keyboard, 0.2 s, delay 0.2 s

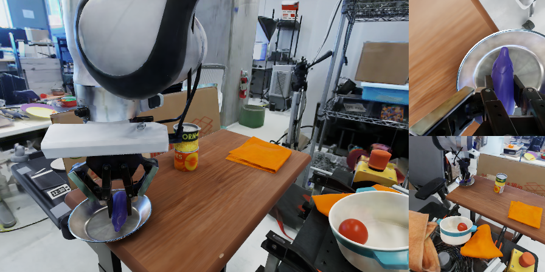R -134 269 322, 0 100 -2, -97 -1 -26, 26. Camera 303, 2 36 93, 100 -5 0

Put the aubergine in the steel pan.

> z18
